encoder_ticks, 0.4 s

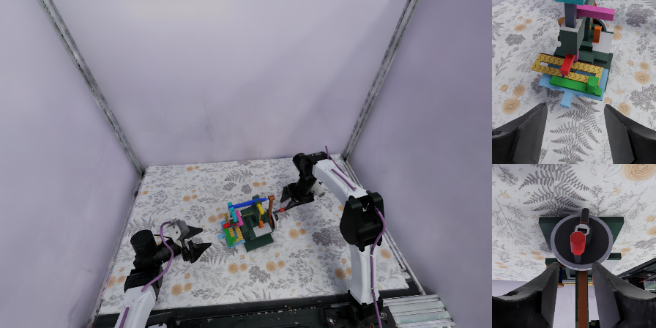R joints 12 122 111 -79 -15 88, 388 -141 124, -4 26 -96, -97 -25 -2, 36. L joints 5 50 23 10 64 15, 251 183 178, 51 -85 -13, -86 -51 1, 59. Camera -95 53 879, 70 -5 -72, -9 -100 -2
2182,3435,3313,1152,1876,3047,36,2104,2623,2308,2164,2771,2220,59

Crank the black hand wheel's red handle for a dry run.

2166,3446,3413,1051,1872,3026,36,2104,2623,2308,2162,2771,2220,60
